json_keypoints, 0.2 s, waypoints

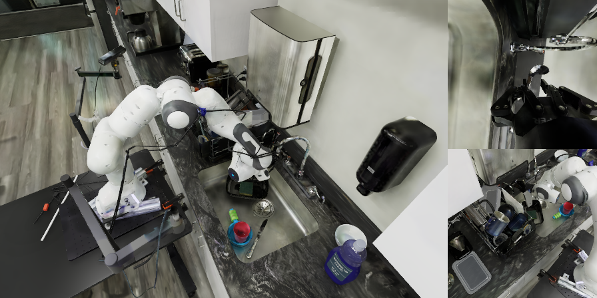R 744 -194 224, 96 14 -23, 22 9 97, 43. Camera 8 -813 1172, 37 59 -71, 85 -53 0
{"arm": {"points": [628.1, -210.8, 250.9, 736.8, -196.3, 193.1, 750.4, -190.8, 254.0]}}

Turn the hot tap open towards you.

{"arm": {"points": [640.5, -210.1, 240.7, 749.7, -196.8, 184.5, 762.7, -192.3, 241.2]}}
